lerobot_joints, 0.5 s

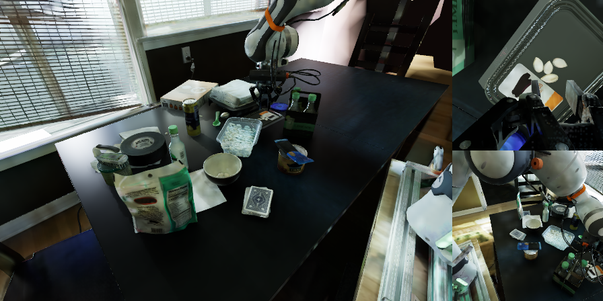R joints -19 45 -9 -93 9 135 34, 614 -301 56, -2 2 -100, 90 43 -1, 34. Camera 192 502 480, 51 -63 -59, -79 -61 -4
{"j1.pos": -18.7, "j2.pos": 44.7, "j3.pos": -8.9, "j4.pos": -92.5, "j5.pos": 9.1, "j6.pos": 135.1, "j7.pos": 33.7, "grip.pos": 39}

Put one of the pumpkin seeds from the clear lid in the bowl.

{"j1.pos": -19.1, "j2.pos": 49.1, "j3.pos": -8.6, "j4.pos": -89.9, "j5.pos": 9.9, "j6.pos": 137.9, "j7.pos": 33.9, "grip.pos": 40}
